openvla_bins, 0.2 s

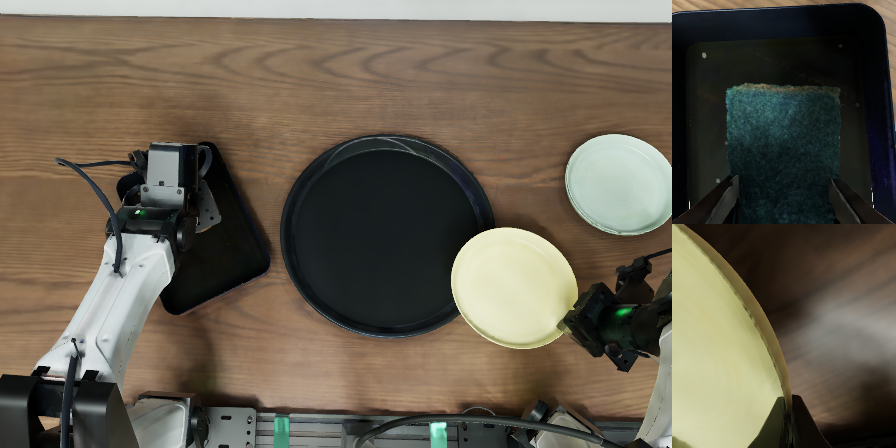R 330 145 797, -30 16 94, 70 71 10, 3. L -235 -27 861, -19 -15 97, 92 -38 12, 40. Camera 915, -1 -32 -95

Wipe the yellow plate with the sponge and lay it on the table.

163 139 130 134 131 143 0 128 136 151 128 128 127 0
